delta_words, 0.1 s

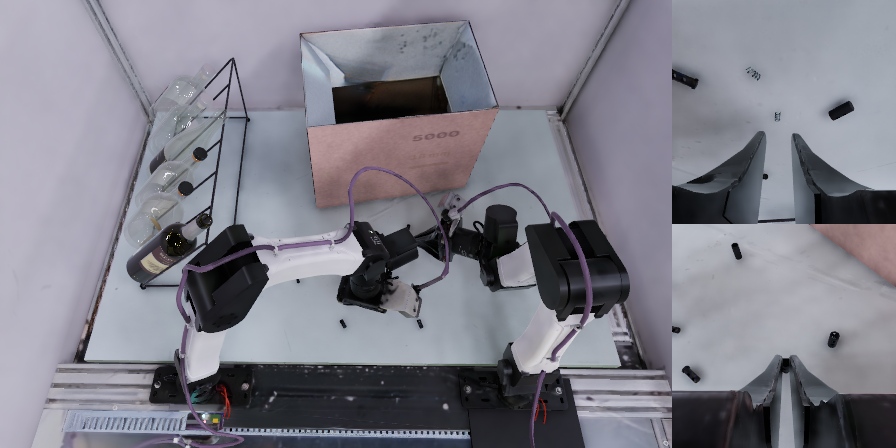R 157 906 495, -86 24 45, 48 8 87, 6. L 4 915 362, 4 100 0, -28 1 -96, 19. Camera 954, -2 86 51, 100 3 0

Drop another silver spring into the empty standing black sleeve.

R left 4 up 16 away 7 tipaway 5 ccw 4 tipleft 1 close 5 L right 3 down 8 away 1 cw 3 tipleft 2 open 1
